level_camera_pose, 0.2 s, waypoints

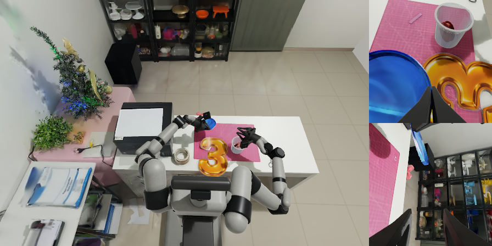R 314 1024 629, -72 24 65, 0 -94 34, 33. L 134 1066 674, 79 61 -6, 2 -13 -99, 1. Camera 1232, -2 83 56, 100 2 0
R579756407428524565500406534033 L534766418579561494502487401001

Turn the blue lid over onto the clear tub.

R572755408426527561487404527035 L538762415580557482486489402000
